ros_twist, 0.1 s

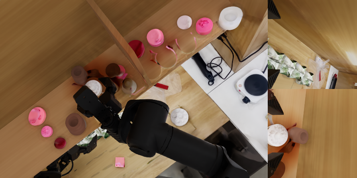R 487 191 518, 46 66 -59, 81 -58 -2, 87. L 375 333 129, 78 -24 -57, -29 -96 0, 108. Camera 319 -164 1309, 22 24 -94, 16 -96 -21

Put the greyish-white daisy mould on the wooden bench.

right_twist: {linear: {x: 0.012, y: -0.002, z: -0.003}, angular: {x: 0.00, y: 0.00, z: 0.00}}
right_gripper: {position: 0.087}
left_twist: {linear: {x: 0.000, y: 0.000, z: 0.000}, angular: {x: 0.00, y: 0.00, z: 0.00}}
left_gripper: {position: 0.108}
